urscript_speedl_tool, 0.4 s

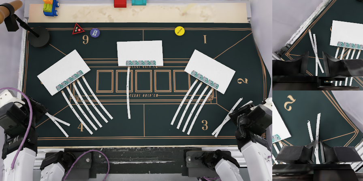R 473 793 -8, 51 76 40, 61 1 -79, 20. L -425 743 9, -45 76 48, 72 -1 69, 52. Camera 813, 1 99 12, 100 -1 0

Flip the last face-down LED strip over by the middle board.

speedl(in_tool([0.001, 0.000, 0.000, 0.01, 0.01, 0.00]), a=5) # right
rq_move(204) # right
speedl(in_tool([-0.020, -0.003, 0.067, 0.08, -0.03, -0.07]), a=5) # left
rq_move(169) # left
